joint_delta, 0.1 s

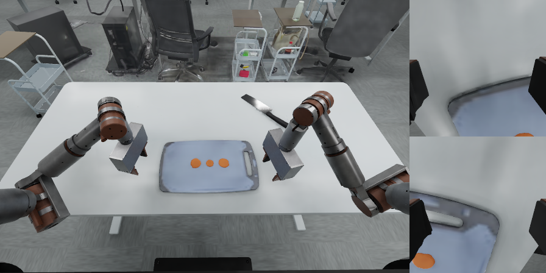R joints -66 74 73 -110 28 126 116, 492 -251 87, 0 1 -100, -97 -25 -1, 72. L joints -114 -83 135 -111 -26 120 -144, 517 239 87, 0 0 -100, 97 -23 0, 71. Torso joints 557. Base. Head 0 53. Camera 156 3 724, 60 -1 -80, -1 -100 1

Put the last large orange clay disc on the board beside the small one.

R488483514477515509499499 L500500500500500500500501 B500500500
